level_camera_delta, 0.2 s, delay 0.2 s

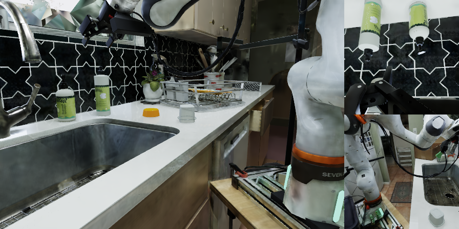R -256 -70 822, -59 65 49, -64 0 -77, 88. Camera 459, 0 20 98, 100 0 0

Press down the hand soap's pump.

R499497505501502500501
